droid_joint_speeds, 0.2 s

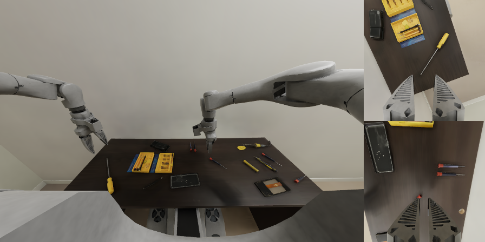R joints 14 -30 -115 -96 29 -61 60, 256 -160 74, 0 -14 -99, 100 1 0, 26. L joints -49 68 157 -75 -12 -25 -68, 213 520 149, 0 0 -100, -93 36 0, 69. Base. Camera -239 23 592, 86 0 -50, 0 -100 0

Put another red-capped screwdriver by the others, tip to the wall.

[-0.27, -0.13, 0.55, 0.04, 0.73, -1.21, -0.59, 0.77, 0.00, 0.00, 0.00, 0.00, 0.00, 0.00, 0.00, 0.42, 0.000, 0.000, 0.00]
